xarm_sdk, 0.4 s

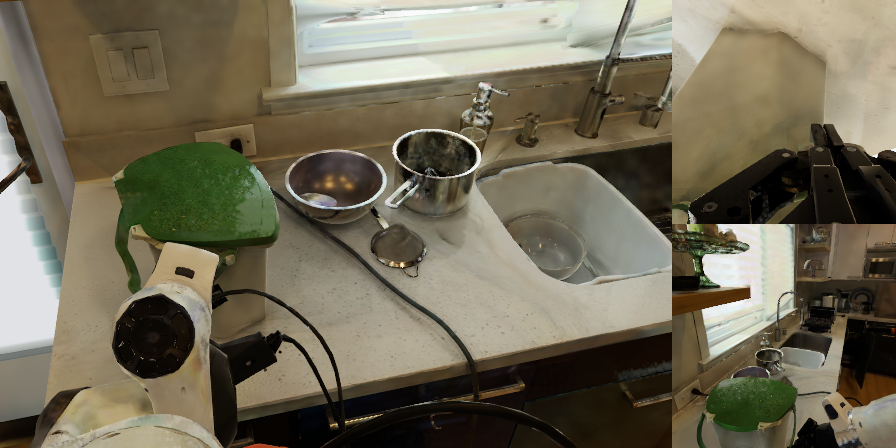R 433 250 122, 71 3 -70, -29 92 -25, 1. Camera -165 145 770, 75 -14 -64, -17 -98 1
arm.set_servo_cartesian([433.2, 249.8, 122.3, -160.1, 41.6, -148.8])
arm.set_gripper_position(9)

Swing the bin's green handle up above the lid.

arm.set_servo_cartesian([431.6, 277.8, 193.2, -161.3, 45.7, -149.7])
arm.set_gripper_position(7)
